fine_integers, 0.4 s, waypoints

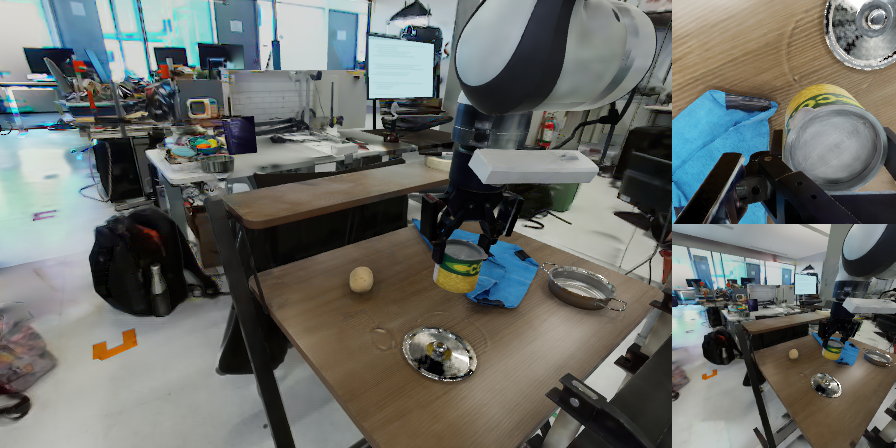R 559 44 100, 0 2 -100, 32 95 2, 64. Camera 275 438 355, 77 -48 -42, -51 -86 3
55946,4391,10004,-5122,-30912,-337,6448

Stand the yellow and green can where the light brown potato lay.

61589,17917,8955,-5335,-30677,172,2470
